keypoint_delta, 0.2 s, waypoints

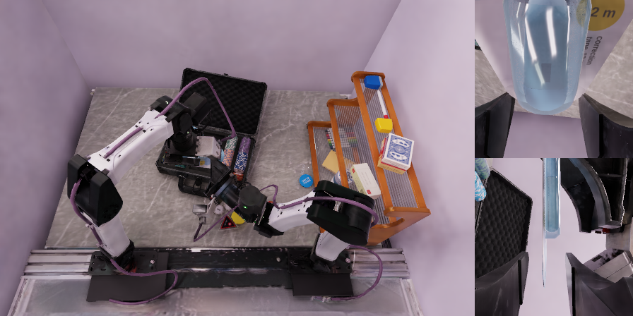R -40 754 437, -74 0 68, -14 -98 -16, 35. L -159 764 476, -1 99 15, -6 15 -99, 62. Camera 951, 4 85 52, 100 -4 0

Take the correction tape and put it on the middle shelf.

R500499499496466496506534507 L499500499504499513500501491
